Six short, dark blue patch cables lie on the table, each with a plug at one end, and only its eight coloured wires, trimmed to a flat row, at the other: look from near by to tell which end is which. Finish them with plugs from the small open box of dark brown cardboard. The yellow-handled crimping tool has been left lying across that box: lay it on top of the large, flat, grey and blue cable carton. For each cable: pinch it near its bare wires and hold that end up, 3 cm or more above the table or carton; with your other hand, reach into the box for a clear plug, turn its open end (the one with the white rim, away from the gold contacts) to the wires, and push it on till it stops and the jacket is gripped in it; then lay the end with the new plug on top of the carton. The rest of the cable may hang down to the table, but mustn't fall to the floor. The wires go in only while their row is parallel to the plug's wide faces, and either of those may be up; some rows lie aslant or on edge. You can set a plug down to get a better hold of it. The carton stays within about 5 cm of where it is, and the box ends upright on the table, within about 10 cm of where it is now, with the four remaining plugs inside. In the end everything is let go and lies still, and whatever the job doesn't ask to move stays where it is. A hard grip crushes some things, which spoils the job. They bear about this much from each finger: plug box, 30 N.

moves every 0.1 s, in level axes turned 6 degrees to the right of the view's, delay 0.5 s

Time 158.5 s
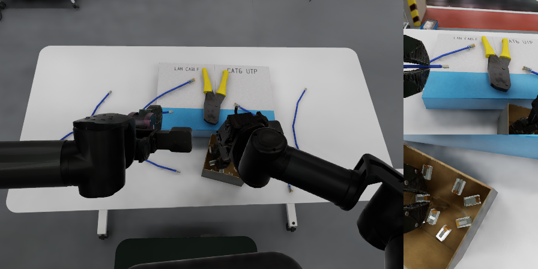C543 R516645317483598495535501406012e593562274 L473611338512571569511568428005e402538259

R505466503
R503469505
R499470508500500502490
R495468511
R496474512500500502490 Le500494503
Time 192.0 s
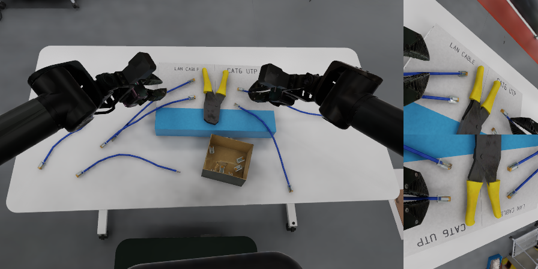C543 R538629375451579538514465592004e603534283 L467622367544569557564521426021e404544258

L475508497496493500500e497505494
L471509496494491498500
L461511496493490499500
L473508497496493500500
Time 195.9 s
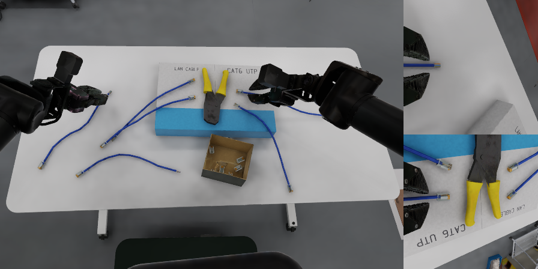C543 R538629375451579537514465593019e604533283 L420643362529576558590500456021e401550251

R494489481492515499500 L498502500499500500480
R489496477491515499500 L498502499500500501486
R490498478491515498500 L499503498
R489498479491516498500 L499503498
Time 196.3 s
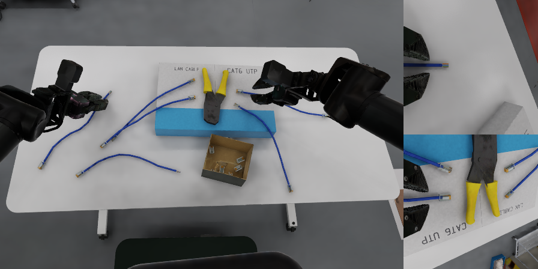C543 R540621372453580537517467593020e607530282 L420645362528576558590500456021e402552250

R487499479490516498500 L498503498
R488499480491515498500e486509508 L502488498500501501497
R489500481491515499500e486512507 L506473498501503502497
R491500487494510500500 L506473503502503502497
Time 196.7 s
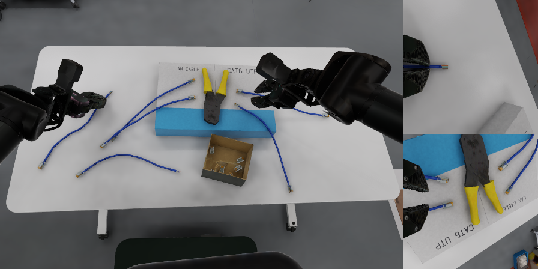C543 R539620364465586536538478590020e608526282 L420645363528576559590500456004e402552250

R493500488494510499500 L508471505503502502497
R494501484492514498500 L509466503503502502497
R493501488494510499500 L507471504503502501497
R493501488494510500500 L509470506504503502497
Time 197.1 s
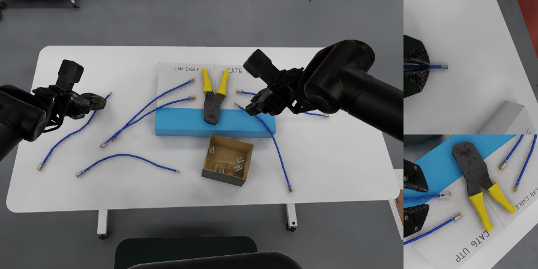C543 R536620355475592531558488581020e604527285 L420642361528577557589501455004e400550249

R494502483492514499500 L511467503503504503497
R493502487494509499500 L510471505503503502497
R494501488494509499500 L514474506505504503497e497498497
R494501485493513498500 L521474503505505505497e498499497
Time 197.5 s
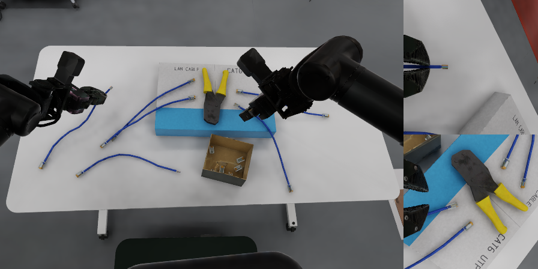C543 R534620350482595526569493572020e599530287 L423631362528576559588505452004e396546247

R494502487494510499500 L521476504505504503497
R495503487494510499500 L525481505506506504497
R496502486493512498500 L528485504507507507497
R495503486493510498500 L532487503506508506497
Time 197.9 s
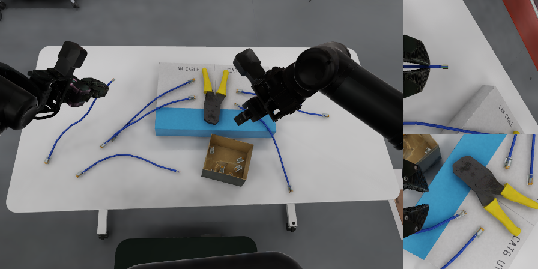C543 R532620344487597520579498561020e596532288 L427623362527576560585510448005e394543247

R495503486493511498500 L534490502505508506497
R495502484493513498500 L535490503506508507497
R495503485494511499500 L535491503506508506497
R495503484493510499500 L534491503506508506497
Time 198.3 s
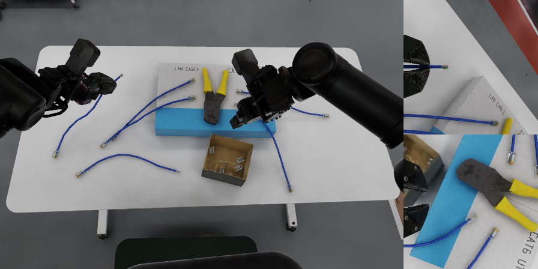C543 R530620338492599513589501546020e594534288 L436616363526573563579521443005e394543247

R495502483492512498500 L535491503507508507497
R495502485493510498500 L534491502506508506497
R494502485494509498500 L531492502505507506497
R495502485495509498500 L527492503505506505497
